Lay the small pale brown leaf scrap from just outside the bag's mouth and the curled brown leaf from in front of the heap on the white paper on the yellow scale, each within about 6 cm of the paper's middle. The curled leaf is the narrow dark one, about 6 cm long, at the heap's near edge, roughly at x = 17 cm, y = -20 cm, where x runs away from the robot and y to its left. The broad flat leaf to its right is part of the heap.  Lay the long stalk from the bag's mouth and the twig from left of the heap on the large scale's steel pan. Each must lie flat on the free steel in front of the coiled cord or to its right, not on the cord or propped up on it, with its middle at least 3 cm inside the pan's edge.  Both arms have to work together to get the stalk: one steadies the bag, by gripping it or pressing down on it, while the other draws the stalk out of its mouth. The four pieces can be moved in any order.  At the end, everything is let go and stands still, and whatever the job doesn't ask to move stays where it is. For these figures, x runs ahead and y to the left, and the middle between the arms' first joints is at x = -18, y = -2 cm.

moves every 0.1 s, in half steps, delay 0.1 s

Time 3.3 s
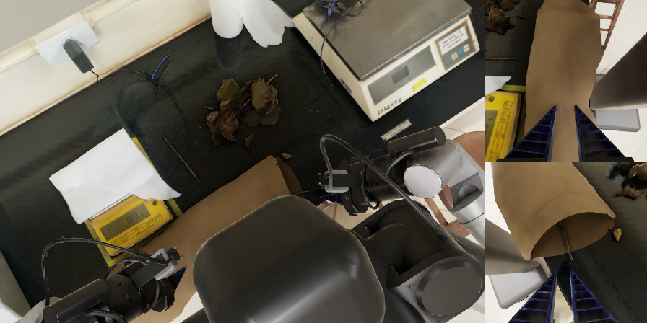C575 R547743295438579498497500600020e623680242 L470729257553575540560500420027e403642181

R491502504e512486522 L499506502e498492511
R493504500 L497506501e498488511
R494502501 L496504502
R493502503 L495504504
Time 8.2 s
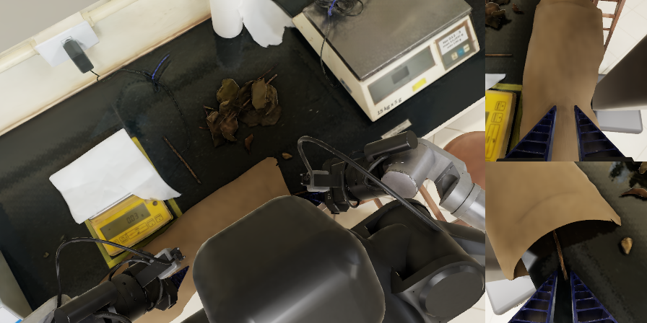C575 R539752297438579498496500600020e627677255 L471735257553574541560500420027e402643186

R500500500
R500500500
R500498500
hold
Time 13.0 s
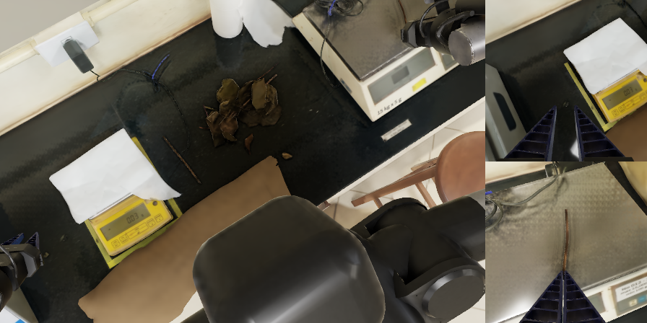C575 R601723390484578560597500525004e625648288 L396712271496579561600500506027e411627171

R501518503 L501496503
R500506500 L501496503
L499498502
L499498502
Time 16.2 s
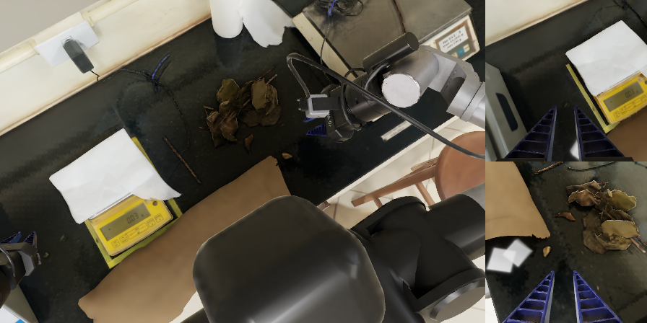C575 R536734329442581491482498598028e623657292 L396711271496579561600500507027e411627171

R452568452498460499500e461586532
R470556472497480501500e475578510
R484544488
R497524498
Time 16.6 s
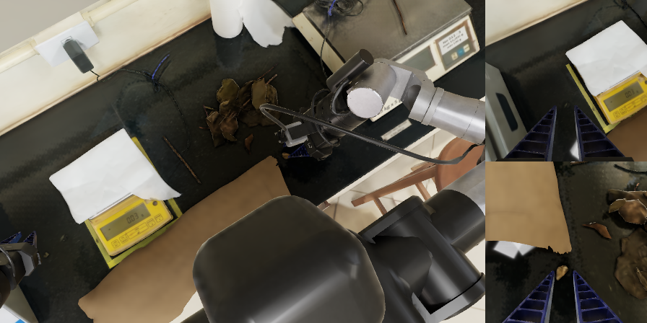C575 R528747321447582478461500592028e616668299 L396711271496579561600500507027e411627171

R498508499
hold
hold
hold
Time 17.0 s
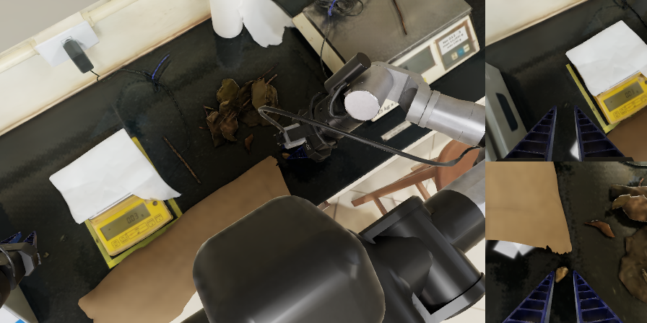C575 R528749321447582478461500592028e615670299 L396711271496579561600500507027e411627171

hold
R504504498
R506508494
R506508494
R502506497
R498508499
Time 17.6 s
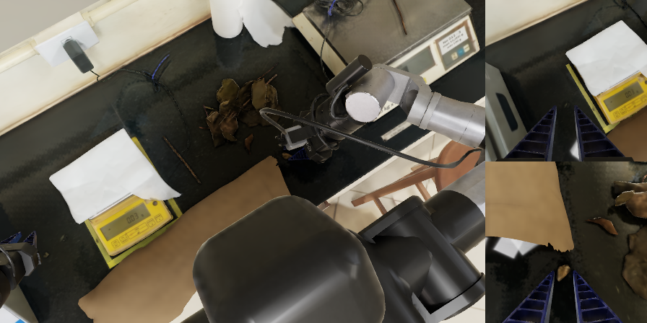C575 R529750320447582478461500592028e616671299 L396711271496579561600500507027e411627171

R498508499
R500506500
R500506500e500516493
R500508500e498518492
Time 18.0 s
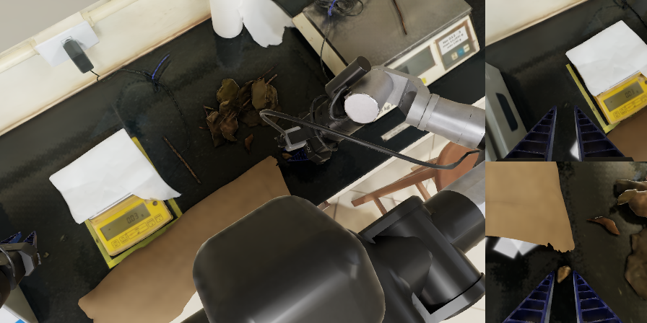C575 R529751320447582478461500592028e615672298 L396711271496579561600500507027e411627171

R500506500
R500500500
hold
R500498500
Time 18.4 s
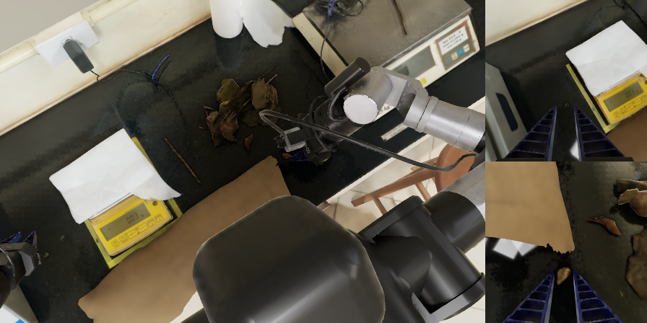C575 R528752320446581478461500592028e615674298 L396711271496579561600500507027e411627171

R500496500
hold
R501498498500500500471
R502498501500500500471
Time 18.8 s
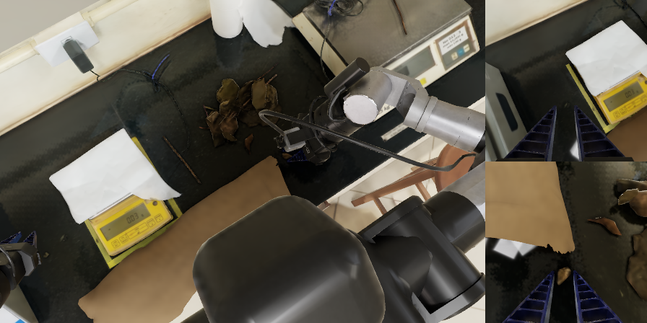C575 R528752320446581478461500592023e615674298 L396711271496579561600500507027e411627171

R502498501500500500482
R500498500500500500482
R500496500500500500482
R500492500
R501472498
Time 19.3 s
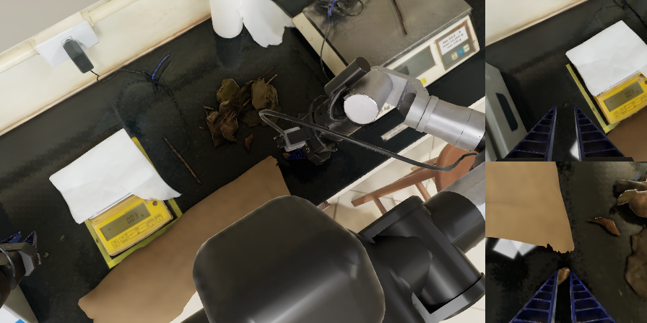C575 R528751320446581478461500592018e615673298 L396711271496579561600500507027e411627171

R501454498
R500468500
R500490500e500506496
Re499512494
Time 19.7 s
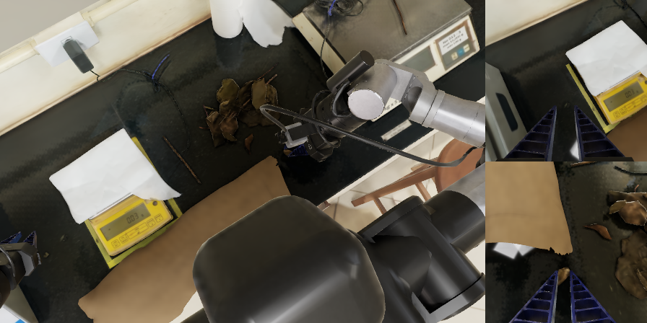C575 R528745320447582478461500592018e616669298 L396711271496579561600500507027e411627171

hold
hold
hold
R483482497500502500490
R465464495499506502490
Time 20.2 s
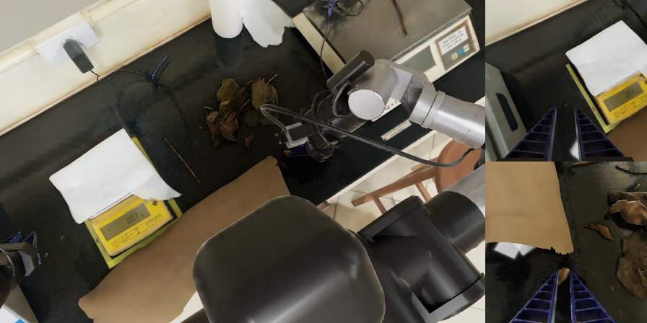C575 R528744320446581478462500593018e616670298 L396711271496579561600500507027e411627171

R438432490501510503490
R422414489502512501490
R401414486502512504490
R391426482502514504490
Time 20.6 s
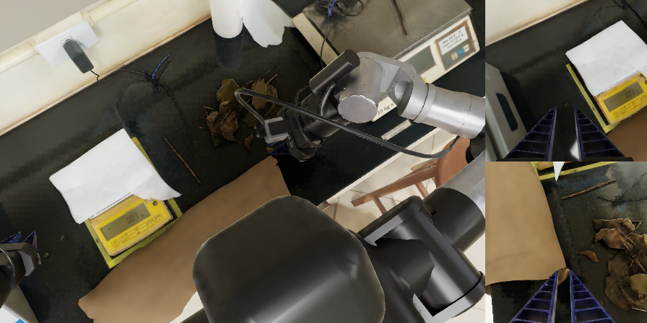C575 R515731318444581483472501596018e611669304 L396711271496579561600500507027e411627171

R376448476502512504490
R369468476502512504490
R366486474501512503490
R365494475501514503490
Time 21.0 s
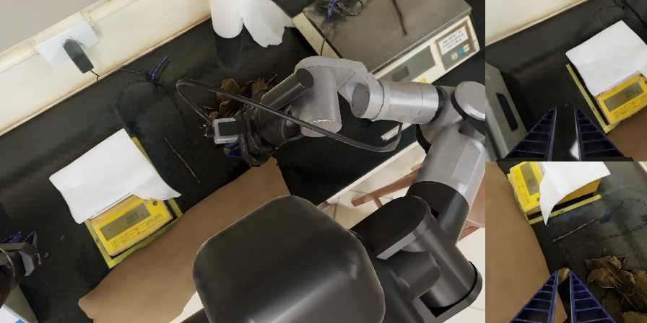C575 R490722314440580490484500599018e592676315 L396711271496579561600500507027e411627171

R367498476501514503490
R369498476499514502490
R368500477500514500490
R370500479500514500490
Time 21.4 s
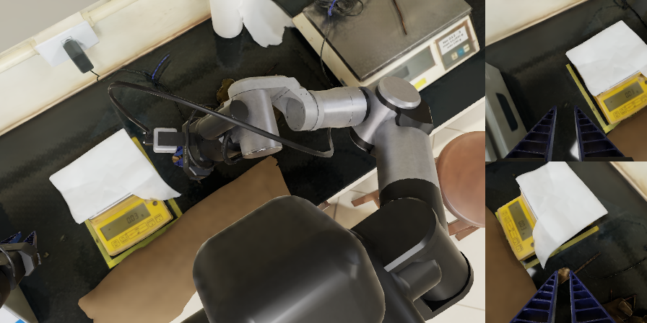C575 R462721310438578497495500600018e564683320 L396711271496579561600500507027e411627171

R372506480500516500490
R373512481500516500490
R402530484500512500490
R431542490500510500490
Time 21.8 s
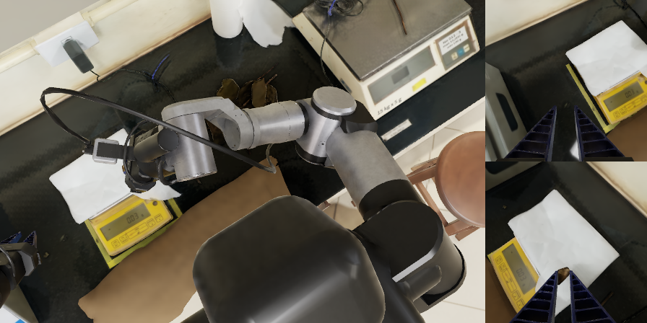C575 R436723305437578504506500600018e539683315 L396711271496579561600500507027e411627171

R468544499500508500490
R485534498
R497522501
R499510497
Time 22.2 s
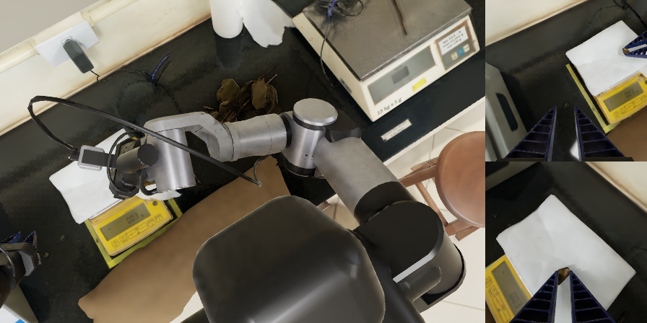C575 R429730305437577507511500599018e533686311 L396711271496579561600500507027e411627171

hold
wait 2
R500502500500500500514
R500500500500500500514
R500500500500500500512
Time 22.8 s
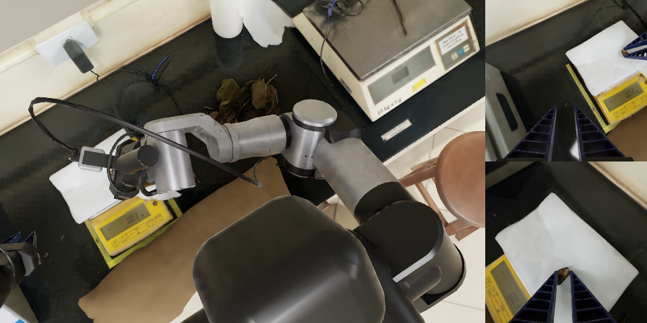C575 R429730305437577507510500599024e533686310 L396711271496579561600500507027e411627171

hold
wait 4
R500498500
R514480504499510497500
R527460510499520497500
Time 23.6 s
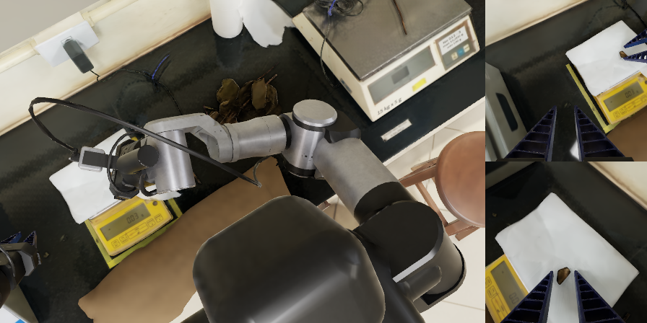C575 R430730305438578507512500599031e533686311 L396711271496579561600500507027e411627171

R557454521499536502500
R592466531499548502500
R612484532498550499500e554508519
R617492532498550499500e556502520
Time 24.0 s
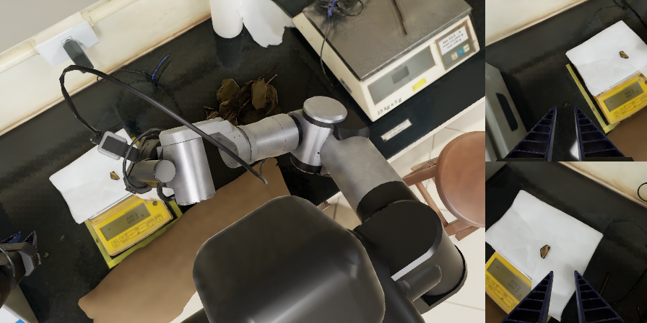C575 R444724310443579524541501591031e538687313 L396711271496579561600500507027e411627171

R622500535499550497495
R621500532499550497495
R620498534498552499500
R621498537498552499500e558432550
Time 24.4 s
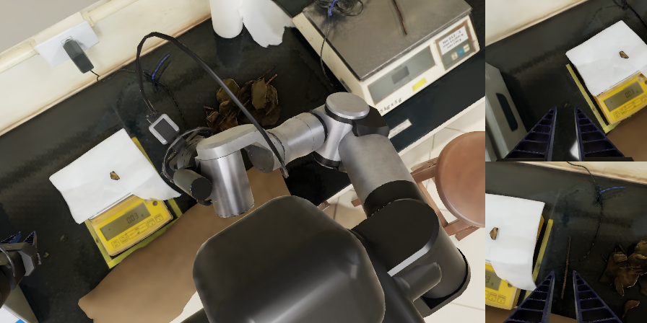C575 R469723318458580543573502569027e549687316 L396711271496579561600500507027e411627171

R619514536499552497500e556410554
R615522538502554497500
R599560526499552494500
R582586523499552494500
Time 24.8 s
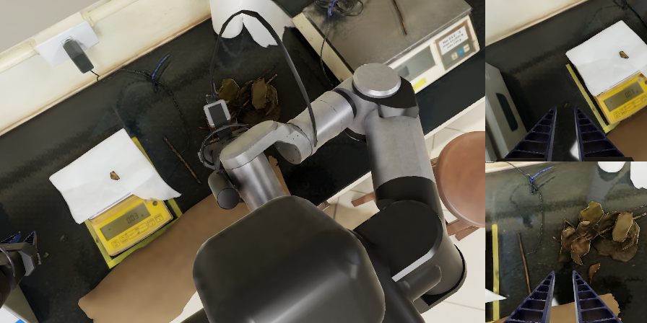C575 R493728325478581555594502534027e559676323 L396711271496579561600500507027e411627171

R563592516498544496500e511518493
R544580513499532497500
R525560509499516497500
R512548500
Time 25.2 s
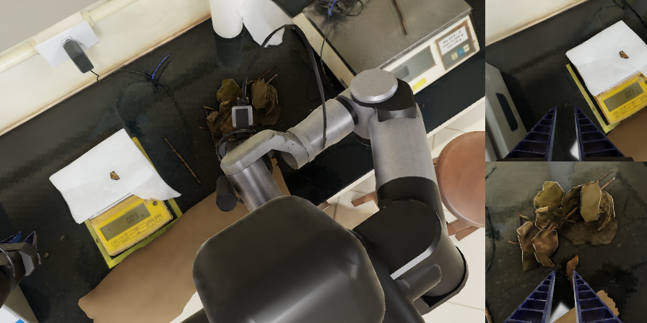C575 R504744328495582558600501507027e562679322 L396711271496579561600500507027e411627171

R503524499e494488506
R503510499e493482507
R501498506
hold
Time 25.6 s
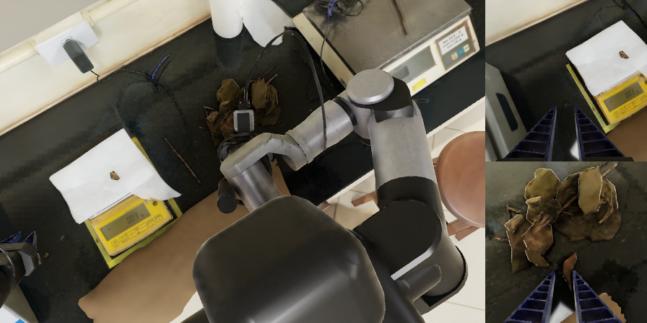C575 R504749328496582557600500506027e561679322 L396711271496579561600500507027e411627171

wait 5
R502504497
R506506494
R507506493
R503508495e489476510
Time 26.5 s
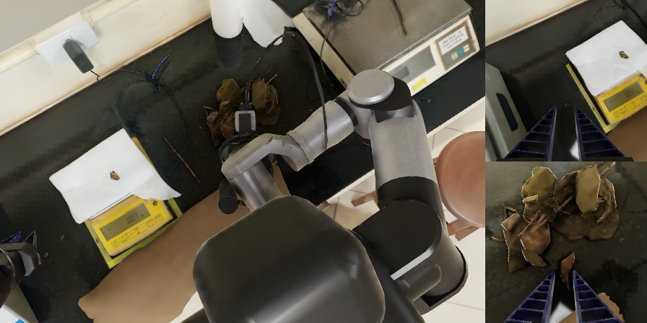C575 R505749328497582557600500506027e561678322 L396711271496579561600500507027e411627171

R501510498e484470511
R500506504
R502506501
R500506500
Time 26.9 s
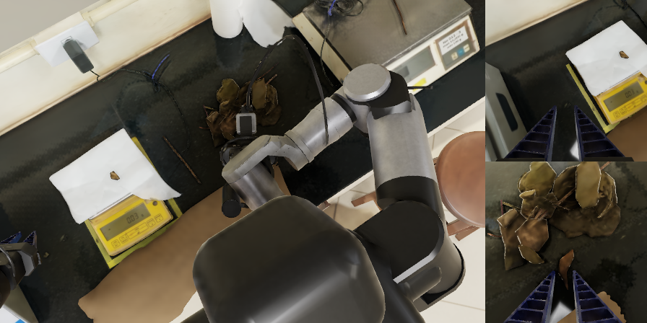C575 R506751327497582557600500506027e560675324 L396711271496579561600500507027e411627171

R499506502e487480506
R500508500e484476507
R500500500
R500500500
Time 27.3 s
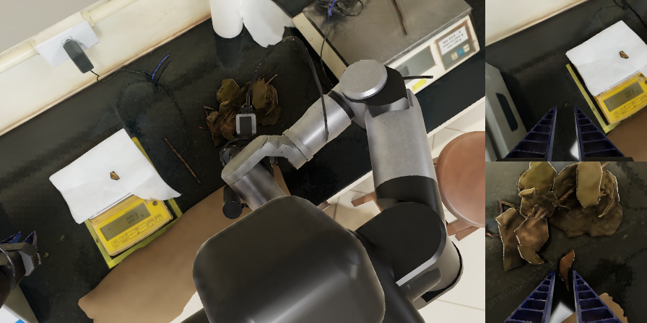C575 R505752327496582557600501506027e558672324 L396711271496579561600500507027e411627171

hold
hold
hold
hold
R498500499500500500473
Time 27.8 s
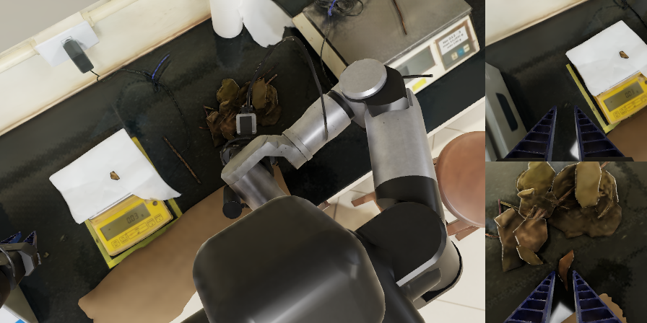C575 R506752327497582557600500506026e558672325 L396711271496579561600500507027e411627171

R498500499500500500473
R500500500499500502483
R500500500499500502483e498490503
R500496500500500500483e492484505
